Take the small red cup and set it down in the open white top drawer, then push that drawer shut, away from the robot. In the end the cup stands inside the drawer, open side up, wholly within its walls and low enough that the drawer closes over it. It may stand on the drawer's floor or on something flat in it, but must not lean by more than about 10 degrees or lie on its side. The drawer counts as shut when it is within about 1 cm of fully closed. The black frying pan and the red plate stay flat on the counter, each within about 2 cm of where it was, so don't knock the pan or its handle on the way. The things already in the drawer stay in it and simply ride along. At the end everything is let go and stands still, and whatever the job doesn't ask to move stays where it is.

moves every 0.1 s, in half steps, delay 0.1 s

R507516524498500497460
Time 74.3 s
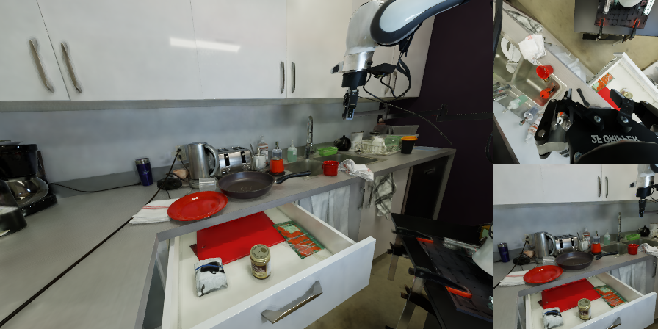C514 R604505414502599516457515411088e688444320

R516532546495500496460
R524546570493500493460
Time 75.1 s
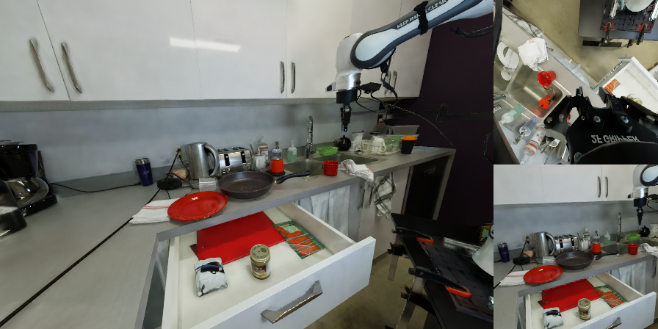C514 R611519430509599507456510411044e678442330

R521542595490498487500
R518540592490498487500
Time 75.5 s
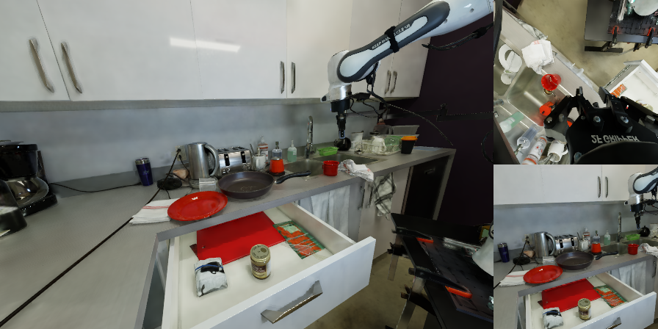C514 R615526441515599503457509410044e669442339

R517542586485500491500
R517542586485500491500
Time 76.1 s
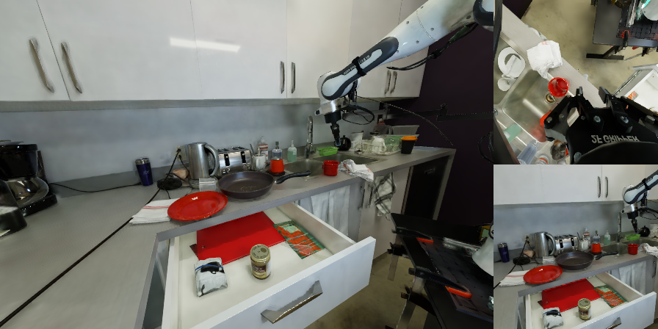C514 R621537458524597495457506410044e654447355

R516546579486500492500
R515552578486500492500
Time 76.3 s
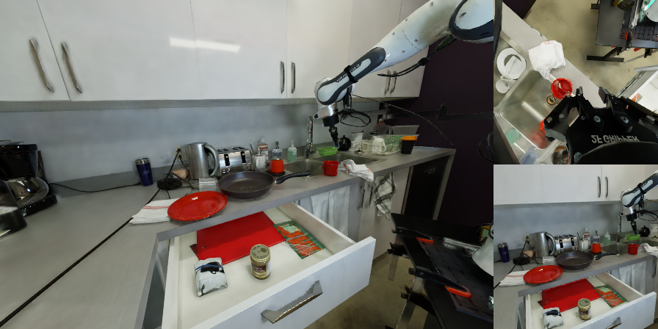C514 R623541463526596492457504410044e650450360

R511554573489500493500
R509552565490500495500
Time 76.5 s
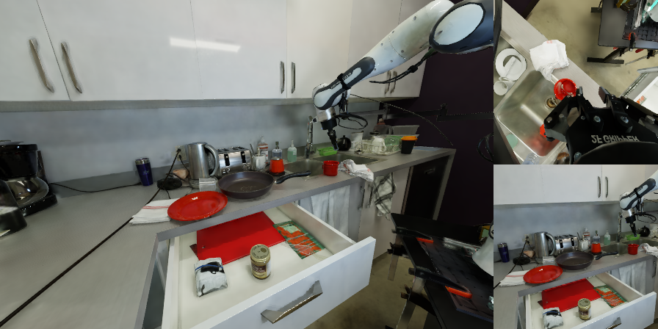C514 R624546468529595489457503410044e646454366

R505540551491500496500
R501534537493500500500
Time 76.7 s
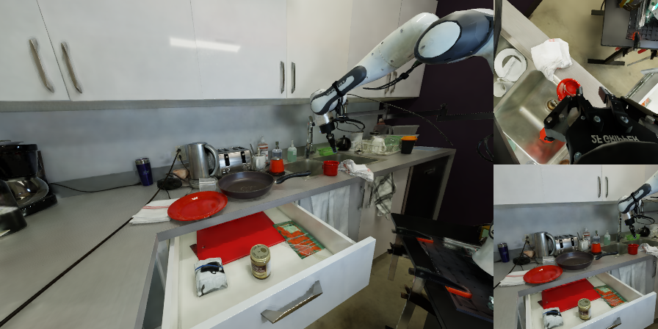C514 R626551472530594488457502410044e643458370

R498526527
R498520520
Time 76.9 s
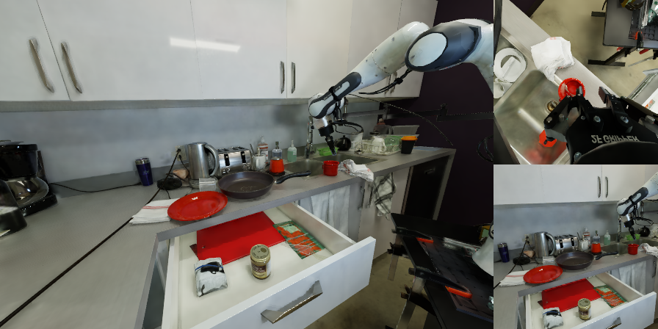C514 R626554475532594486456501410044e642460373

R497516518
R496514516
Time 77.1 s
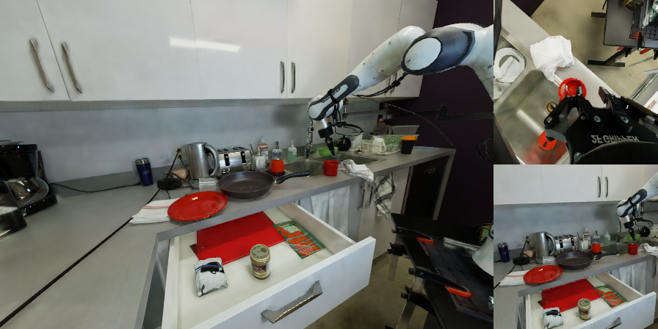C514 R627556475532594485456501410044e641462375

R496514516
R494516518
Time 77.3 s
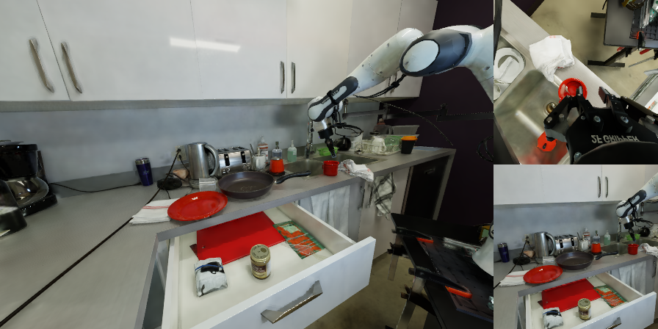C514 R627557475532593485456501410044e641462375

R495516519
R495514519
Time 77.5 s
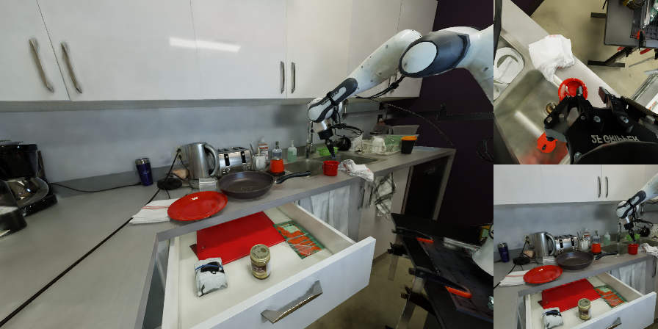C514 R627559476532593485456500410044e640463376

R494510518
R493504516
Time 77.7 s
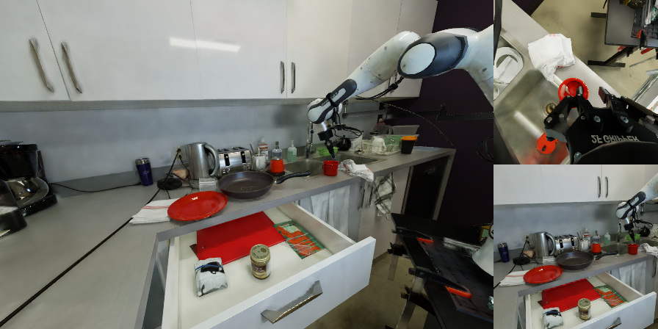C514 R627560476532593485456500410044e640463376

R492500514
R492498514
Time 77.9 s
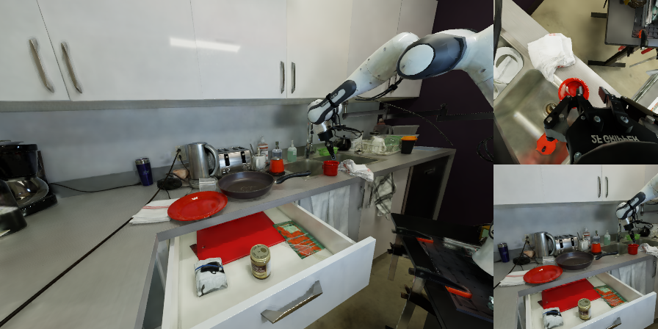C514 R627561476532593485456500410044e640464377

R492498514
R495498510
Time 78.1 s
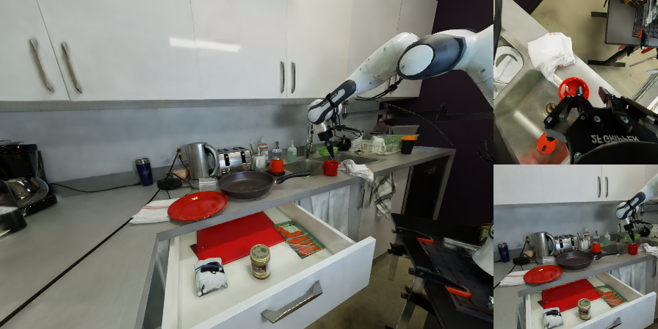C514 R627560477532594485456500410044e640464377

R497500507
R498500504
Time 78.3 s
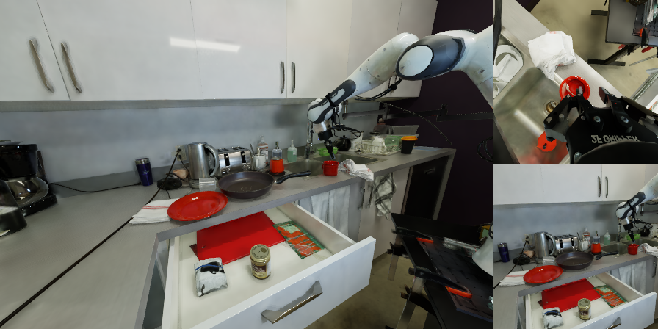C514 R627560478530594485456500410044e640464377

hold
hold
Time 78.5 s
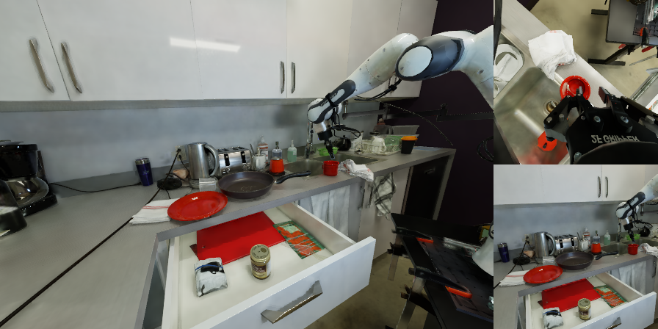C514 R626560478530594485457500410044e640464377

hold
hold
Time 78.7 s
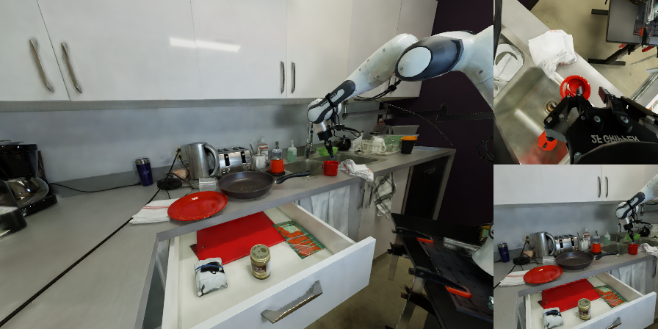C514 R626560478530594485457500410044e640464378

hold
R495522496
R490544495
R491572494
R496590493
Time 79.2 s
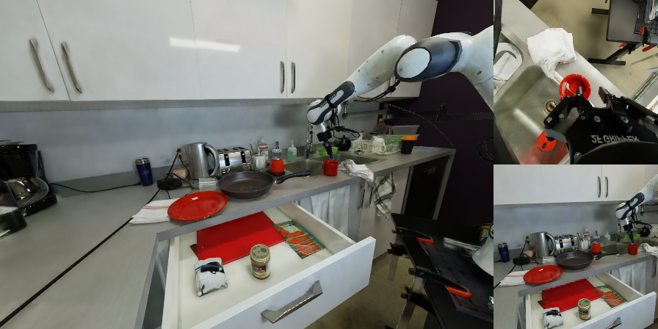C514 R625563478530594485457499410044e639465378

R500582493
R504564491
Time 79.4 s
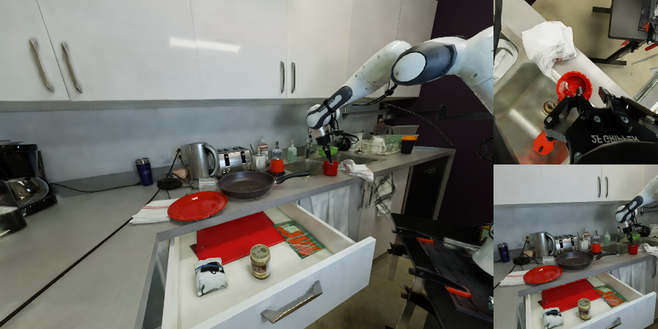C514 R625569478530594485458499409044e638467380

R502538492
R502516492
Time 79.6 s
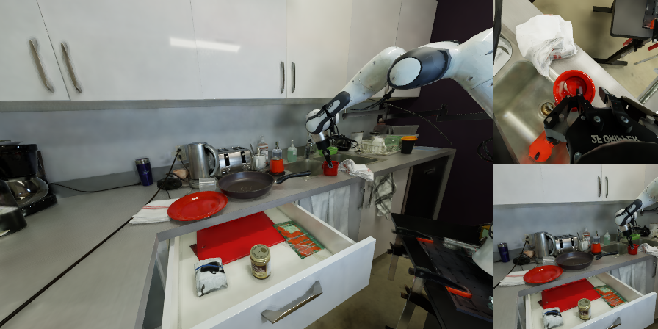C514 R625575478531594485458499409044e637469381

R499504491
R501500490
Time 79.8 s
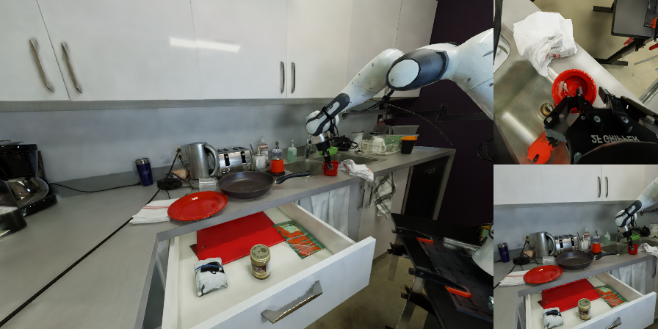C514 R625576479531594485458499409044e637469381

R501500490502504499460
R501502490502504499460
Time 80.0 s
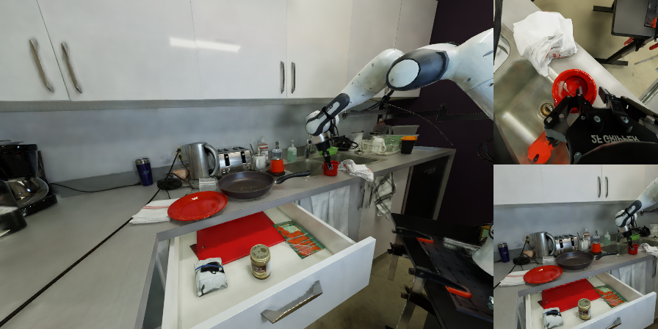C514 R625576479531594485458499409041e637469381

R501502490502504499460
R501500490502504499469
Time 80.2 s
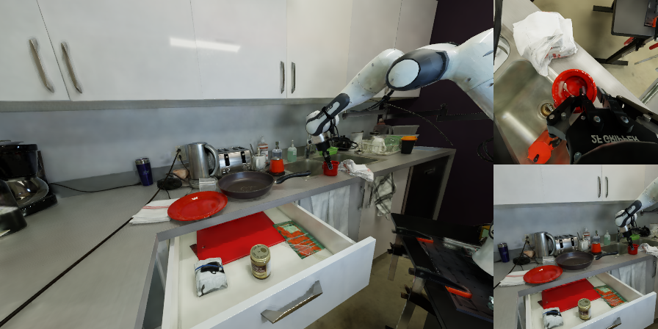C514 R625576478531594485457499410021e637469381

R502500492500502500478
R503496493500502500488
